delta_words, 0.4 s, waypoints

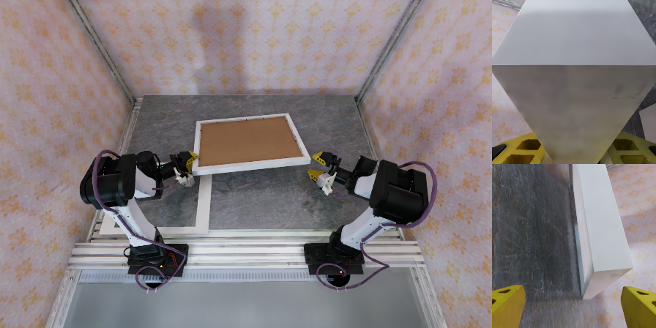R 262 761 427, -83 16 53, 6 -93 37, 64. L -193 757 446, 86 13 50, 4 95 -31, 25. Camera 852, 0 87 49, 100 0 0

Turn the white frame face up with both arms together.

R right 1 up 5 away 1 tipaway 5 tipright 2 open 1 L right 1 down 3 near 4 tipaway 2 cw 1 tipleft 1 close 24
